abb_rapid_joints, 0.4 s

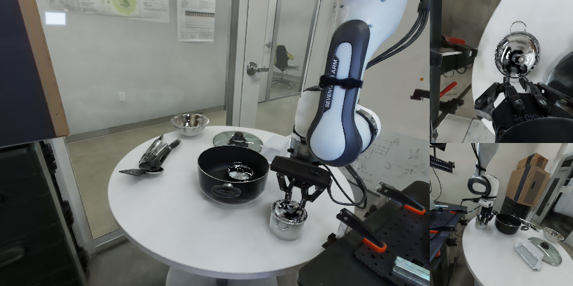R joints 11 31 0 -156 3 187 78, 349 61 57, 0 0 -100, 93 36 0, 29. Camera 36 571 519, 74 -51 -44, -56 -83 3
MoveAbsJ [11.3,31.0,-0.4,-156.2,3.2,187.4,77.5], vmax, fine, tool0;
g_MoveTo 29.3;

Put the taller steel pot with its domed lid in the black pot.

MoveAbsJ [13.5,11.5,-3.2,-160.1,1.0,168.1,73.5], vmax, fine, tool0;
g_MoveTo 0.0;
